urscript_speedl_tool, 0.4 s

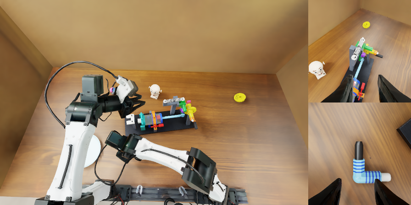R -135 812 172, -23 97 12, 55 3 84, 41. L -54 534 308, 83 42 36, 44 -11 -89, 31. Camera 895, 0 87 49, 100 0 0

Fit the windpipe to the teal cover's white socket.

speedl(in_tool([0.002, 0.000, -0.001, 0.00, 0.00, 0.00]), a=5) # right
rq_move(141) # right
speedl(in_tool([-0.001, -0.001, 0.000, 0.00, 0.00, 0.00]), a=5) # left
rq_move(174) # left
